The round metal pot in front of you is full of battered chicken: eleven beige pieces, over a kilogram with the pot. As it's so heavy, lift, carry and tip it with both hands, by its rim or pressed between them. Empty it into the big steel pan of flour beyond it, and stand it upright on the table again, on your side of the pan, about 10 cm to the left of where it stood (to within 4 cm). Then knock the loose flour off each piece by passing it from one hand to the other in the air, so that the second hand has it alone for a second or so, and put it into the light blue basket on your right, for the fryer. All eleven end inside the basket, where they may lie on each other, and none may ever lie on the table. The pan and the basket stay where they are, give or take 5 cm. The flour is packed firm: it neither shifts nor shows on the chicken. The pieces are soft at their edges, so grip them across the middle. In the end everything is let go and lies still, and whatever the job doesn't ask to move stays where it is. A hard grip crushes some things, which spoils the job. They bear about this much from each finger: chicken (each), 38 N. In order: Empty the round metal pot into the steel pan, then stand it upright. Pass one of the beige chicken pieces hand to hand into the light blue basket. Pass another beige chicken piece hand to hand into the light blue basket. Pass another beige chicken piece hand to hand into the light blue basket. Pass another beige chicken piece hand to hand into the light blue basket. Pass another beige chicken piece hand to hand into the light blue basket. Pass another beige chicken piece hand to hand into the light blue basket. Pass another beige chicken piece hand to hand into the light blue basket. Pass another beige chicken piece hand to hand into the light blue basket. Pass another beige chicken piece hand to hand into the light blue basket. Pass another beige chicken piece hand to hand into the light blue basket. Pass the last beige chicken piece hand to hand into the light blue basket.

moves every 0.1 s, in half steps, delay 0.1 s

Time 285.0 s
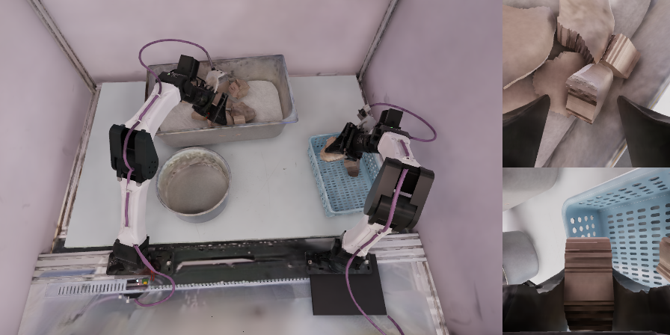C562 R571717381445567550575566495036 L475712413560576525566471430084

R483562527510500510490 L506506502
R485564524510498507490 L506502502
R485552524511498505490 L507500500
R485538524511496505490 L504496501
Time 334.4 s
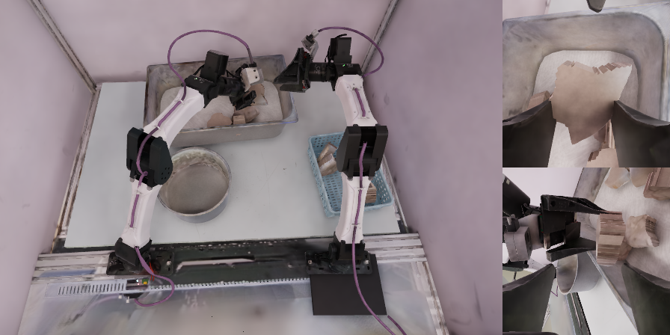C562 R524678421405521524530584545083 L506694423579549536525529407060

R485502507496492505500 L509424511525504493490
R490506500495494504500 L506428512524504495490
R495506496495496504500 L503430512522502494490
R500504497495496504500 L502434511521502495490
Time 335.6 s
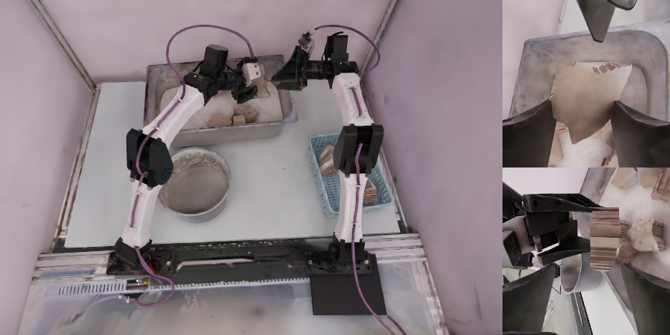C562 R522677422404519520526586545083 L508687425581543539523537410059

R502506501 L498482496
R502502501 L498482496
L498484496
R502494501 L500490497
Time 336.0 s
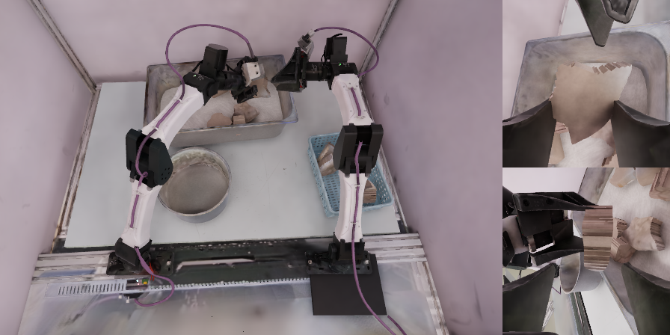C562 R522679422404519520526586544083 L508686425582543539523538410059

R502494501
R502494501 L500506500
R502494501 L500508500
R502494501 L500508500
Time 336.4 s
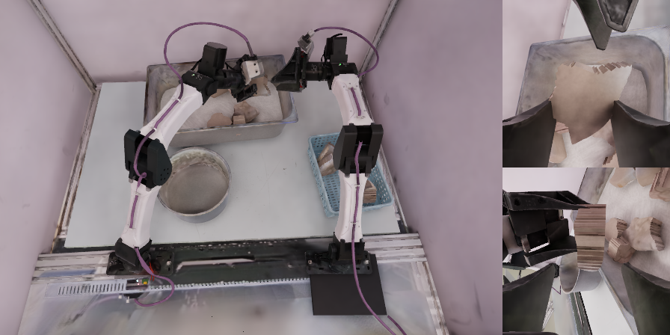C562 R522679422404519520526586544083 L508684424582542539523539411059

R502494501 L502508501
R500494500 L500508500
R500494500 L500508500
R500494500 L499508502
R500494500 L499508502
R500494500 L500508500
R496498499491502499500 L500508500
R490502500480504498500 L502508501
R482512502466506495500 L499508502
R473530503453510493500 L500506500
R453550503453508493500 L500506500
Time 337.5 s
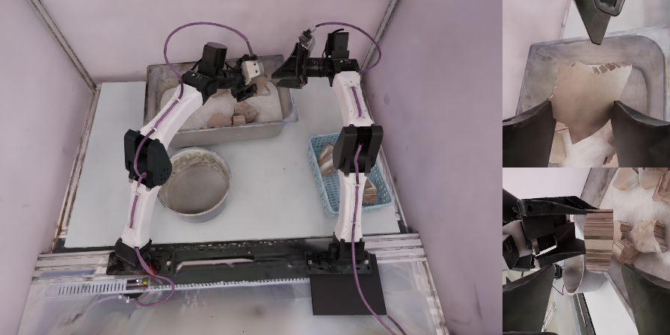C562 R522675423404519521527587542083 L508684424582542539523539411059

R436558503459506492500 L502506501
R424554507472504495500 L500506500
R420544512484504496500 L499506502
R432534515490504497500 L499506502
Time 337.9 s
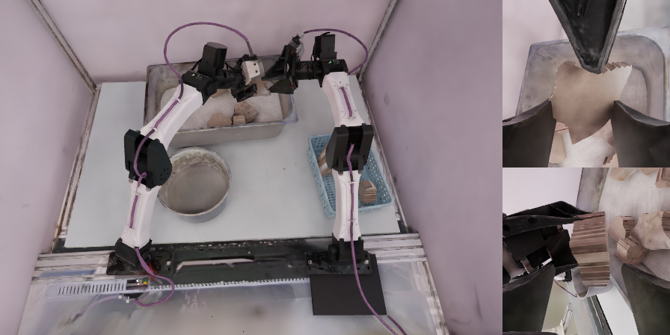C562 R514680423405524519529592527083 L508684424582542539523539411059

R446534517494504498500 L500506500
R467538518492504497500 L502506501
R483536517494506495500 L500506500
R491528513495504496491 L500506500
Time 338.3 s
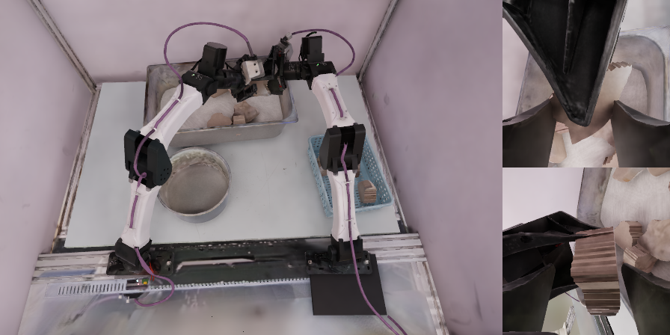C562 R506683424405525518529593524083 L508684424582542539523539411059

R493518510498504496491 L499506502
R493514507500502497482 L500506500
R493514507500502497482 L500506500
R494514505498502499482 L500506500
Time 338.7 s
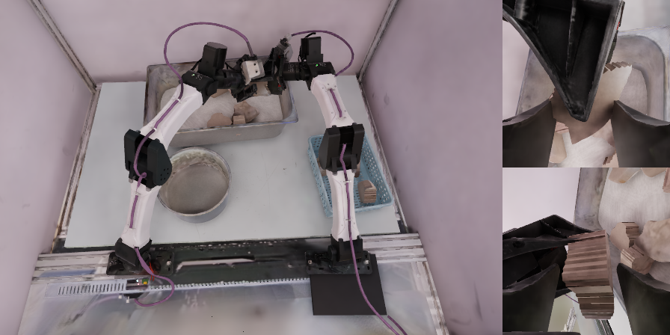C562 R506683425405526519530592524067 L508684424582542539523539411059

R493514503498500499482 L500506500
R494508501500500500482 L499506502
R497508498500500500482 L500506500
R497504498500498500482 L500504500
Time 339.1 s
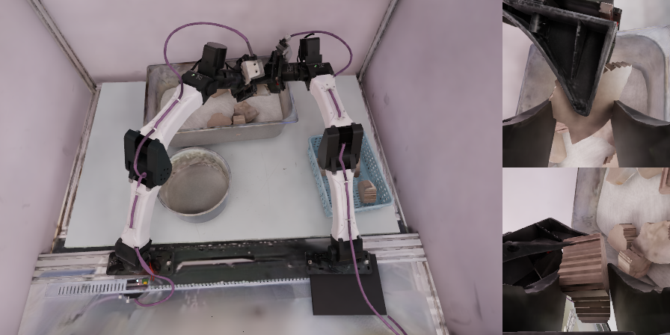C562 R505684426406526520531592523045 L508684425582542540523539411059

R500504497500500500482 L503504500
R500500497500500500491 L503500500
R500500497500500500491
R500496497500500500491 L502498501501500498522
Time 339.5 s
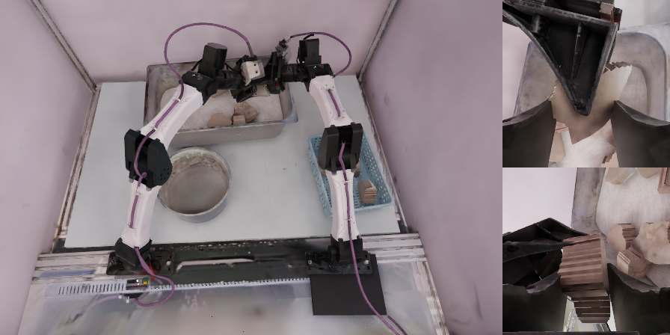C562 R505685426406526520531592523044 L507685425581543539524538410059

R500494497 L502494501503500500522
R500492497 L502494501503500500518
R501492496 L500496500
R504490498
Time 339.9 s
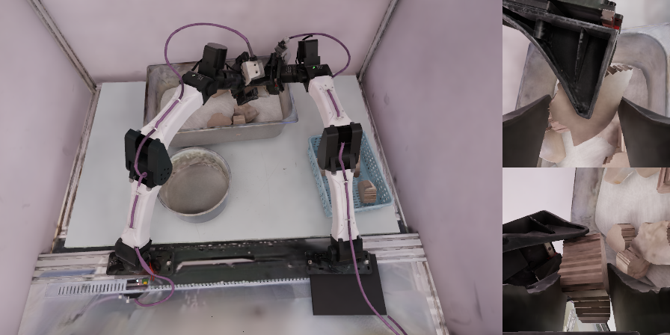C562 R505686426406527520531592523044 L508685425582542540524538411080

R504490498
R504486498
R504486498 L489494495
R507486497 L481490492
R521482495 L462480480
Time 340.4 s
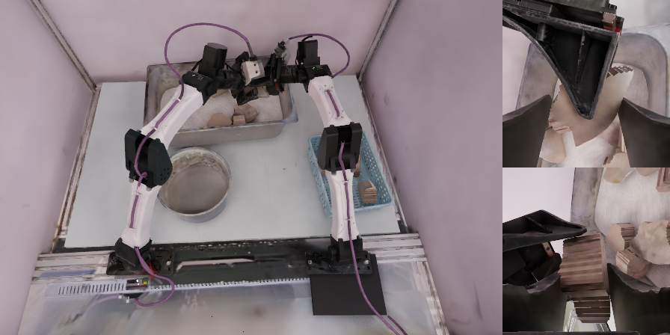C562 R505687425406527520531592522044 L508685425581542540524538411080

R534478490 L446464469
R552474479503500492490 L431448470
R567470465505502486490 L420436477508498496500
R577466452508504476490 L417458495505492496505
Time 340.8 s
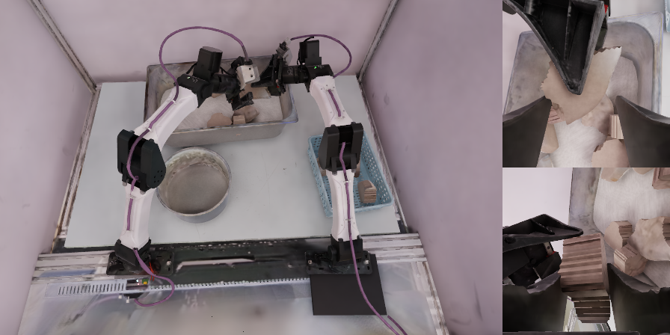C562 R507687425406529520533592521044 L502685420581544538523535409080

R578462443511504468490 L422492505498490499505
R573468437511506464490 L425522515493486500500
R571484433508506459490 L427538519488484499500
R572500434504506456490 L424538519488484499500
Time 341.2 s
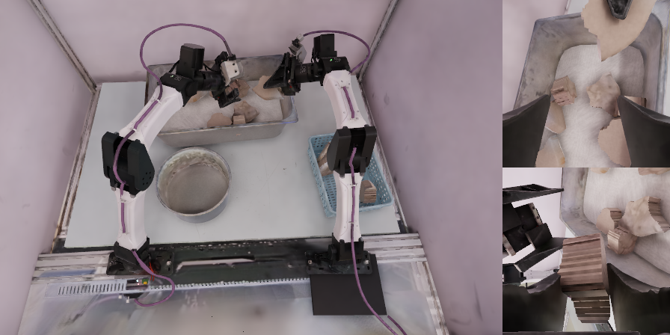C562 R517681418411539524545586524044 L491684422579544542528535411084

R574508438504508456490 L424528519490482497500
R578514440503508455490 L425520522491482496500
R582514438503508455490 L426522521491482496500
R581508442504508456490 L427524519488480496500
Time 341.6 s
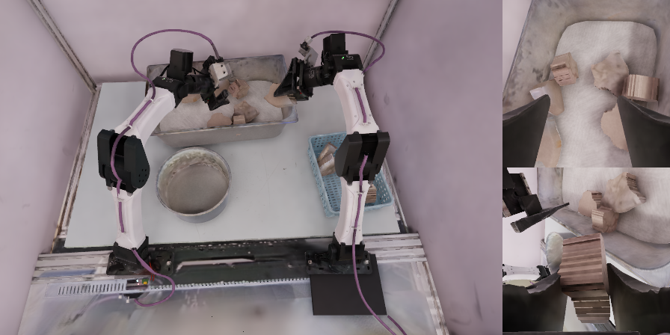C562 R526680409421555528561575525044 L481691425575547546536530411084

R580508440504508456490 L427528519488480496500
R580508440503508455490 L426532518485480497500
R579510441503508455490 L424538519485480497500
R579512441503508455490 L423546521484480498500
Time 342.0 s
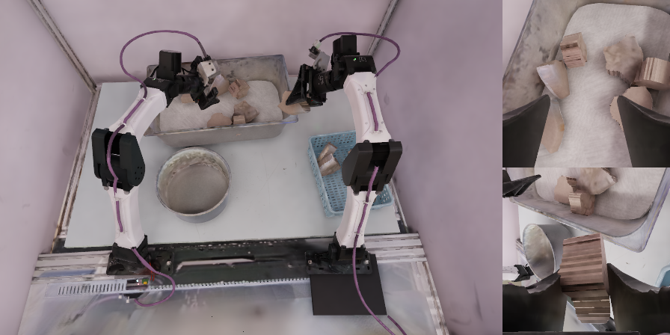C562 R537679400436569534577559525044 L470694429571548551545526414084

R582516441503508455490 L423556521482480497500
R582516441503510455490 L426566521480480498500
R584514442504510454490 L426576521478480499500
R584514445504510454490 L424582519477480498500
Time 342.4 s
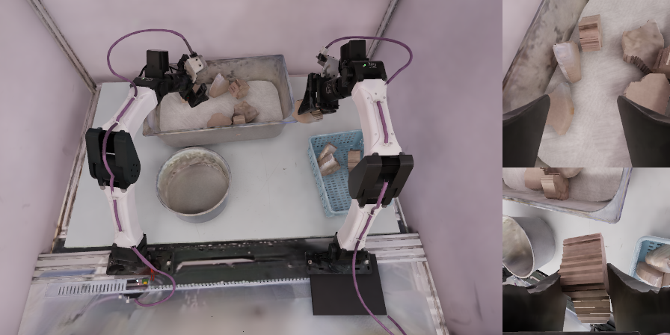C562 R545680393450578538586545523044 L460696433568548555551523417084

R584516445502510452490 L424580519477480498500
R586518446501510454490 L423576521478478499500
R586520446501510454490 L423572521478478499500
R587520447501510454490 L425566522478478499500
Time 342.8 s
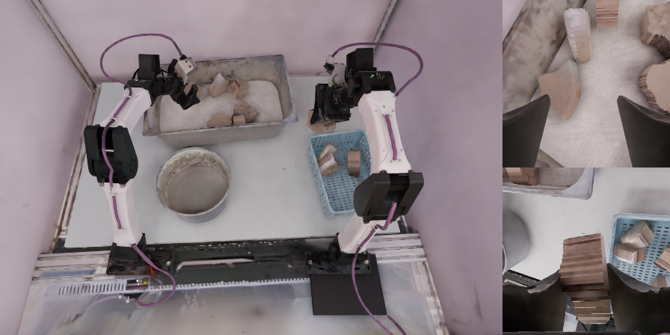C562 R556680383469585543595524520043 L449706436563553557559515421084

R586520449502510452490 L424558524481478499500
R587518452504510454490 L434544519483480500500
R587516454505510452490 L446538510484484501500
R588514460507510453490 L465530504487488501500
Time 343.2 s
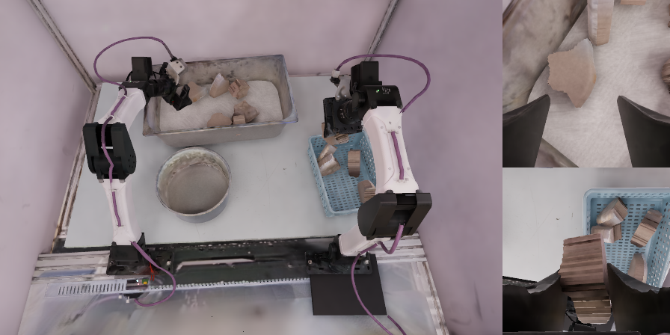C562 R564682375485588544598508517043 L442711439560554559564512424084

R583514466507510456490 L478526499489492502500
R568512480505508462490 L482524497489492502500
R561510487505508466490 L482524497489492502500
R555508493504508471490 L482524497489492502500
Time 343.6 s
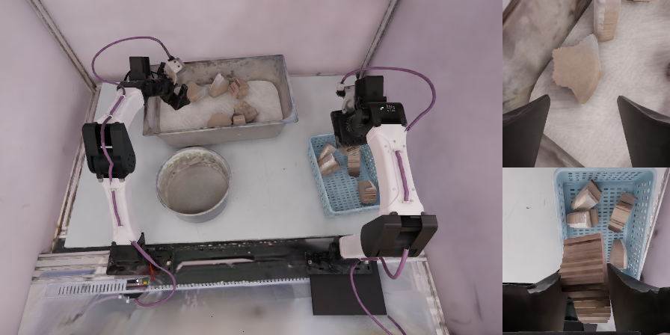C562 R573684367501588547599491515043 L440711440559555559565511425084

R550510492503506472490 L482524497489494502500
R546508491503506475490 L484522498492494501500
R544506494504506478490 L487516498493496500500
R537504500503506482490 L491508499
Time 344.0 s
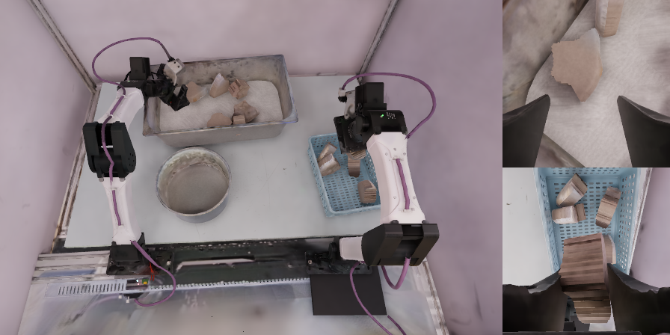C562 R577685365509587548598482513043 L439714440557557559567509426084

R534504500502506484490
R534506500502506484490
R534508497500506483490 L503496502
R535506496500506483490 L503496502
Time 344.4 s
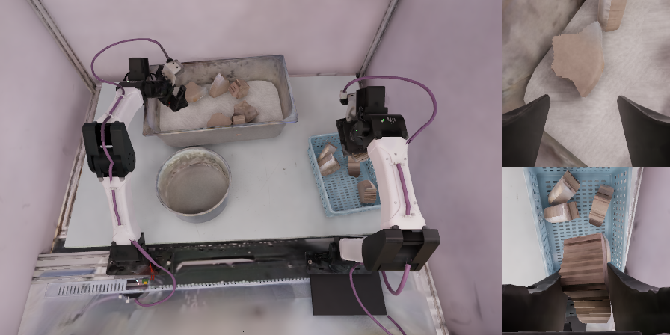C562 R579685363513586549597478512043 L438715439557558558568507427084

R529504501501504486490 L504498501
R526504504501504488490 L503500500
R523504506500504490490
R521504508500504490490
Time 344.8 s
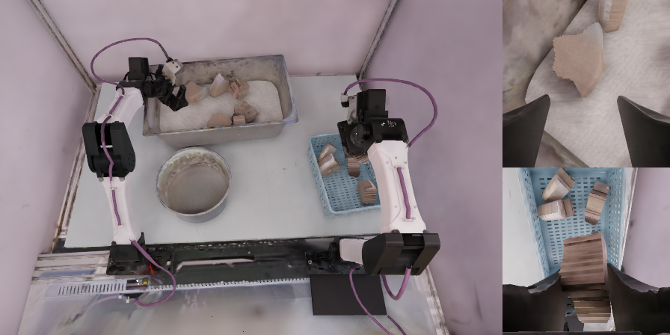C562 R580685362516585550596475512043 L438714439557558559568508427084

R520504507500504490490
R520504507499504492490
R518504506499504492490
R514504505499504494490
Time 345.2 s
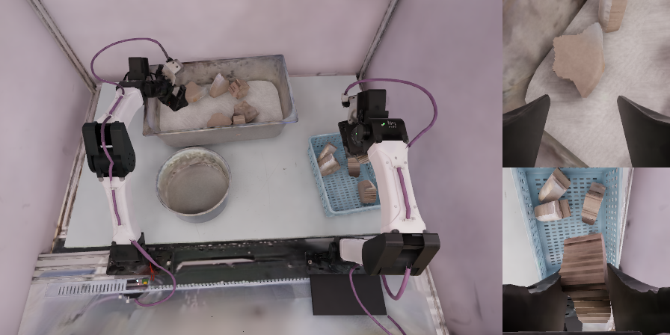C562 R582685363518585550596473511043 L438714439557558559568508427084

R506504505
R502506504
R499506502
R497506500
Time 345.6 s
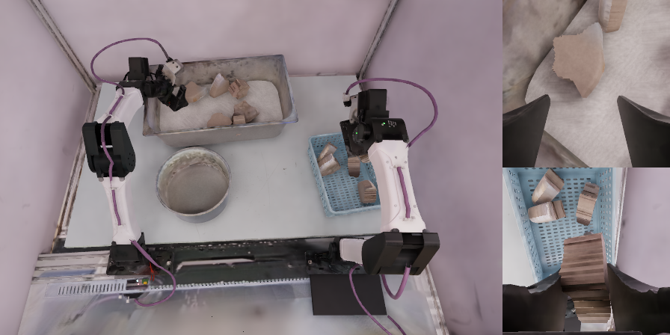C562 R583685363521584550595471509043 L438714440557558559568508427084

hold
hold
hold
hold
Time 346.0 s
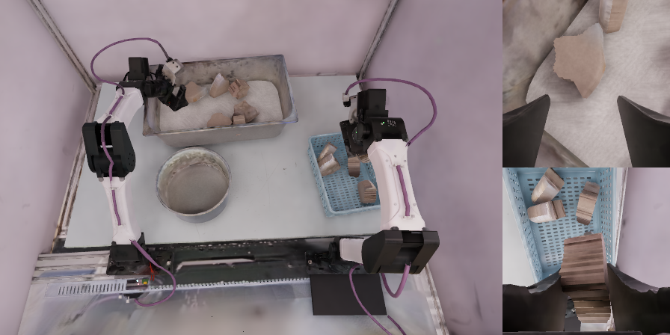C562 R583685363521584549595471509043 L438714440557558559568508427084

hold
hold
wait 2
R496512499499504512490 L510506510500490500500
R491522499498508523490 L516516519500478500500
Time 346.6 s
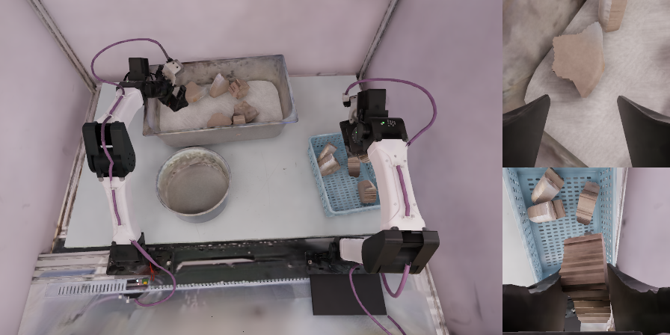C562 R583686363521584549595471509043 L438715440557558559568508427084

R482538497496512536490 L525528533500472500500
R477546498495516548490 L529534545500468503500
R468552499497516555490 L533536556502476504500
R464552501497518559490 L529542563500480503500
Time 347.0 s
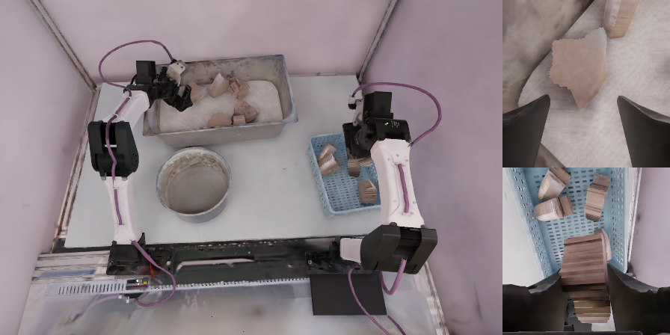C562 R583691362513588545599484503042 L442719442552558563574507433084

R460550504498518560490 L519528563503486502500
R458546507500518562490 L512510558506488502500
R456546506502518563490 L505500541506490502500
R456544506502516563490 L507500525503492502500
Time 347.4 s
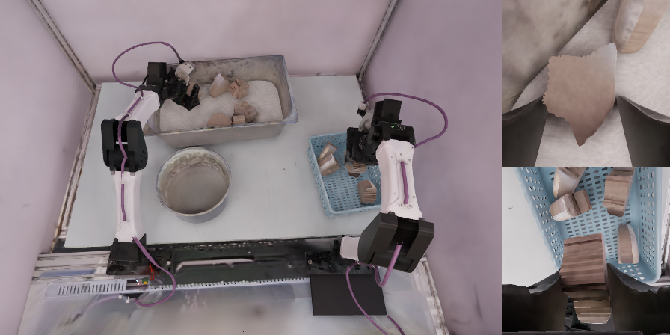C562 R581701361493591542599512490042 L445725450549558565577507436084

R455542507502516563490 L505502514502494504500
R454540509502516563490 L503502512502494504500
R454538509503516564490 L503502512502494504500
R455534507503518564490 L503502512502494504500
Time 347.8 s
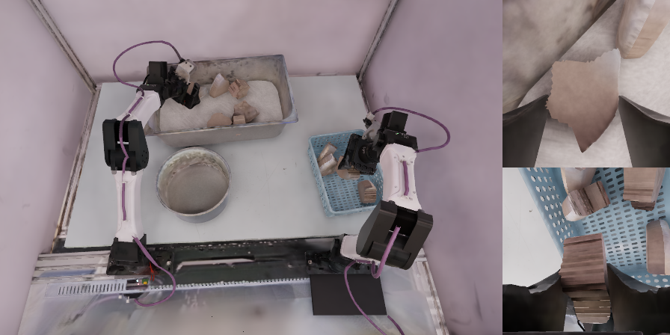C562 R578709360477588541593533481042 L445725450548558566577507437084

R459536510504516560490 L503502510
R460536511505514555490 L501502506
R466544513507508542490
R473550513508504530490 L497504500
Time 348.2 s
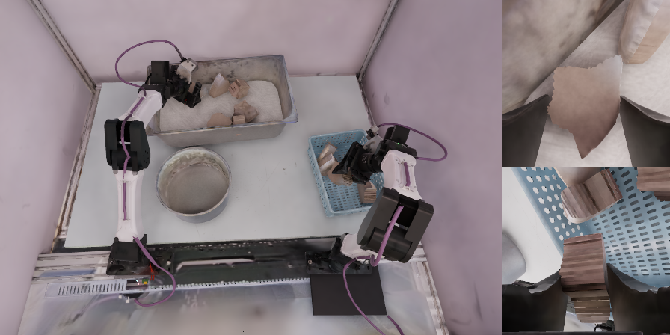C562 R575718359462582542580552471042 L446725452546558567578509439084

R479554515509500521490
R484556516508498516490
R487546515509498511490
R489536515509498511490 L498504499
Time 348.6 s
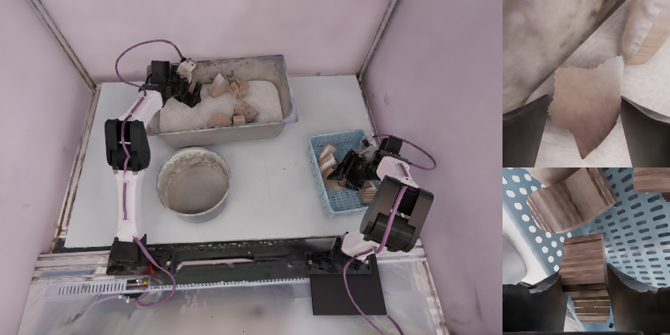C562 R574730359457579543576558469042 L446725452546558567579509439084

R489518512509498509490
R493518507505498506490
R494518501500498503520 L498504499499502502491
R496516499499498502520 L498502499499502502491
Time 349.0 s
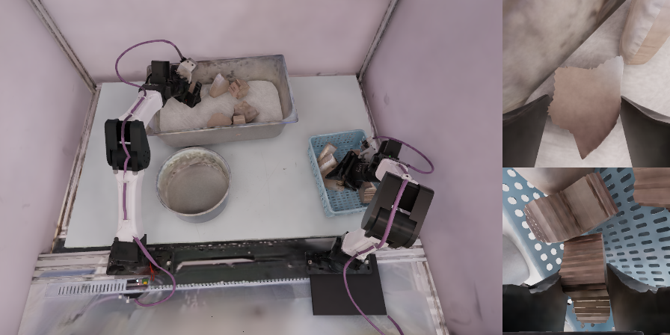C562 R573730361454576547574562472044 L446725452546558567579508439082

R495516496496500502516 L500502497497500500482
R492506494 L498502496497500500482
R491500496 L496502495497500500482
R492496497 L495500496499500502482
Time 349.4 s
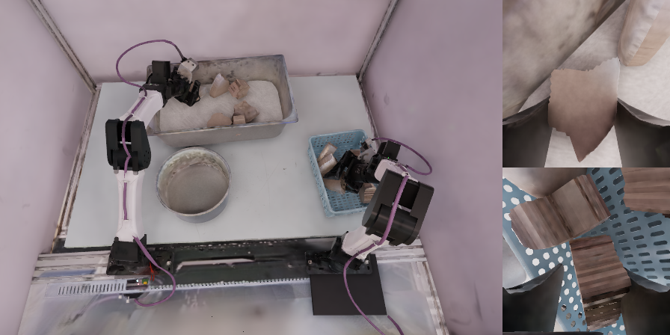C562 R574733361455577546574560471061 L447725452546558567579508439065

R492496497 L495500496499500502482
R492496497 L498502496499500502491
R492496497 L498502496499500502491
R502494494 L496488492499500502491
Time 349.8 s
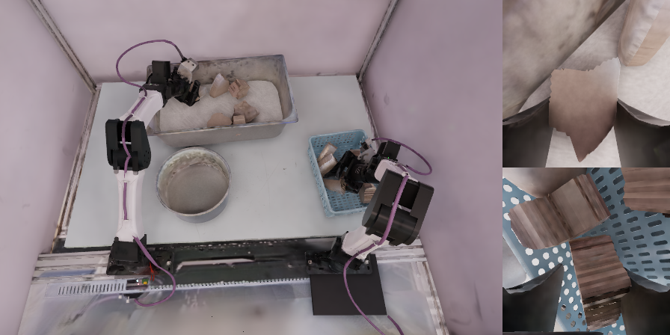C562 R574733361455577546574560471061 L447725452546558567579508439064

R511492491 L494474488
R530480479 L488446482
R547468472 L487418473
R545466478 L487416473
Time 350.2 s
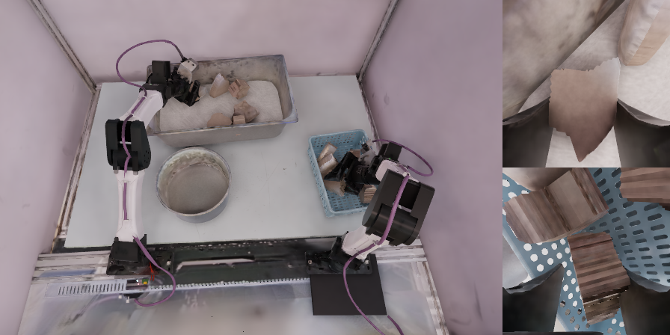C562 R576732358454577545572562469061 L446725451546560566578508438064

R536440484506494499500 L495404476504504498490
R523422482506492499500 L503392485511504495490
R519414484506492499500 L507386493516504494490
R515400489507494497500 L518384496519506494490
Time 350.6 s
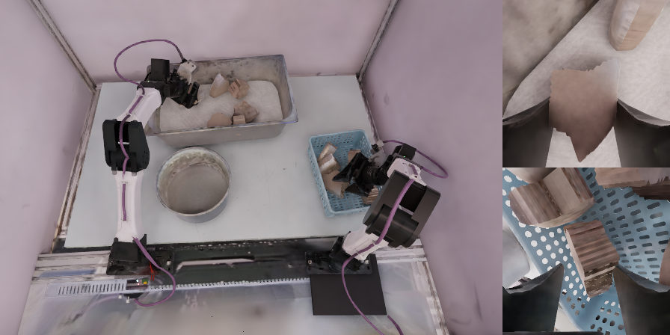C562 R580727356453577544572562469061 L446724446545565561578505437063

R504394491506496499500 L527382500525510493490
R499390492 L537386500526512492490
R497414490 L530396502526510492490
R487420501502494504523 L545400496524514490490
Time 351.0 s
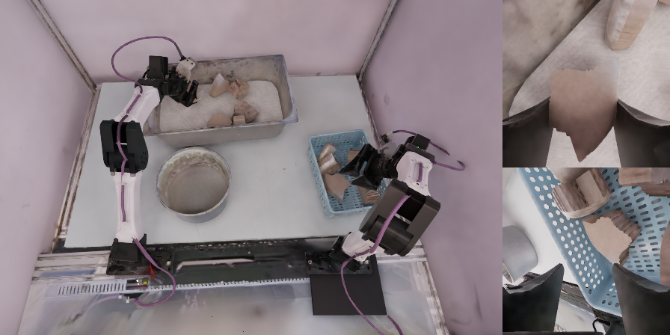C562 R582714357454576546573562471061 L446720446545564562577506437063

R477426508503492507523 L557402492524516490490
R464428526506490509517 L566398491525520489490
R452434542508486513500 L571392490528522488490
R446448547507486517500 L571388490529522487490
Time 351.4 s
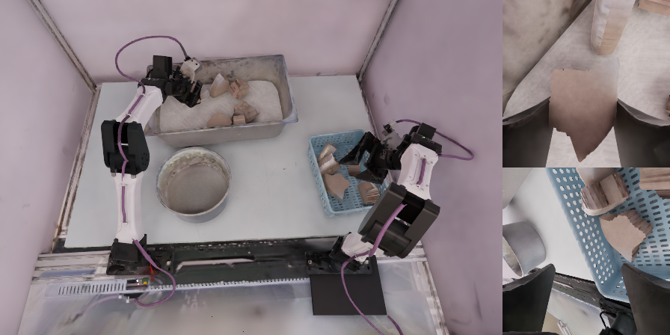C562 R578703360450574546573564477083 L452718443549564559574506433063

R447454553506488519500 L569388490529522487490
R450456555506490519500 L567388492531520485490
R451452558510490517500 L569388490531520485490
R452450564513490517500 L570390489531522485490
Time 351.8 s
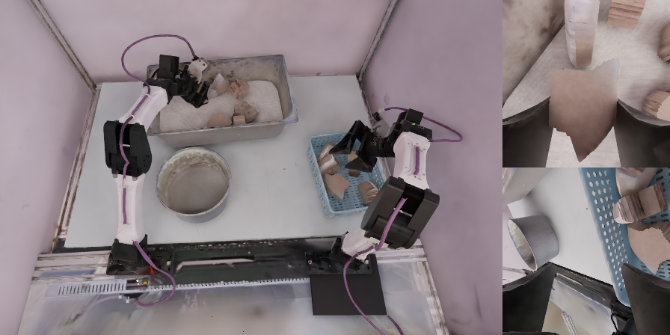C562 R571700366442569542569570482083 L459715441553562558570507429063

R452452567514490518500 L570388489531522485490
R454452570516490516500 L570386489531522485490
R453454572517490517500 L568388487531522485490
R453452572517490517500 L567388486531522485490
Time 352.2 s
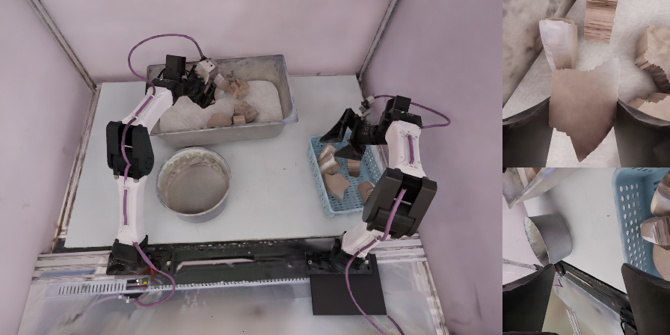C562 R563695374434563540564575488083 L466712438558559556565508424063

R453452572517490517500 L568390485531522485490
R453452572517488517500 L568390485529522484490
R450452573519488518500 L569388483529522484490
R450454573519488518500 L569388483529522484490
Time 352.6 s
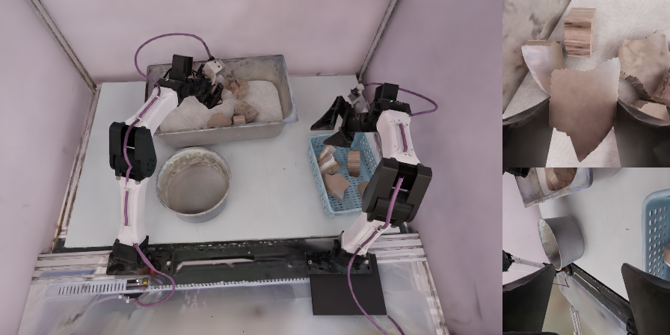C562 R555692383427556538559581494083 L474709436563557553559509420063

R450454570519488518500 L569384483529522484490
R450454573520488517500 L569380483532522483490
R450454573520488517500 L568374485533522482490
R449454571519488518500 L568370485533522482490
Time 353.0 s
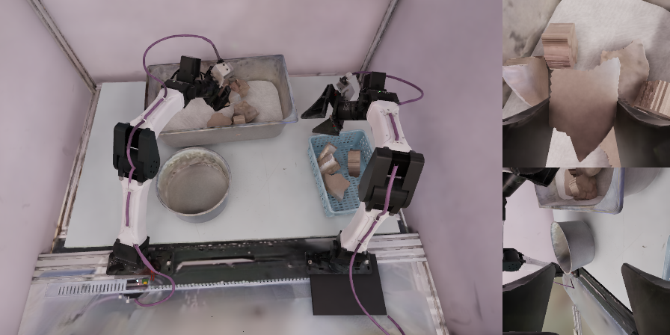C562 R547689392420548536552585501083 L481708433567556549554510416063

R450454570519486518500 L568366485534522480490
R450454570519486518500 L569364486534522480490
R465460551517490514500 L555366493531518481490
R464462550517490514500 L555362493534518480490
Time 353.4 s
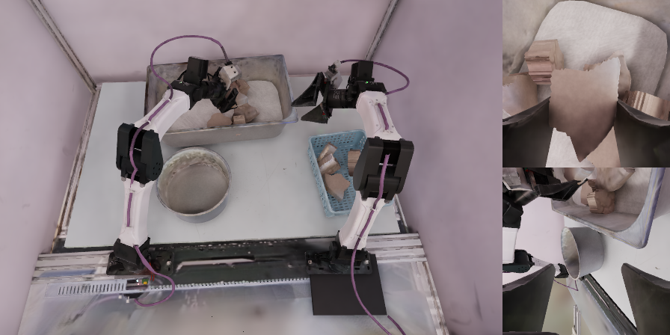C562 R538686403414540532544589509083 L490706429571553545547511413063

R461462551517490514500 L556366491531518481490
R453458565520488517500 L561374484531520481490
R448460566520486517500 L567372482531522481490
R452464559519486518500 L566378481528522481490
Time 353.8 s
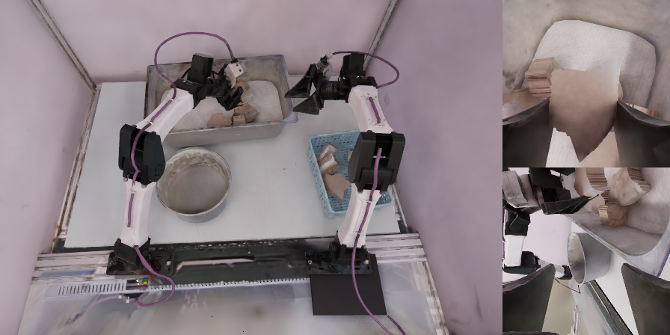C562 R533684409411534530539591513083 L494702429574550544544514411063

R465464549517490514500 L555382485528520481490
R474464540516492512500 L545392488524518483490
R477464535517492510500 L538406488522516484490
R479464532516494509500 L535414489519514484490
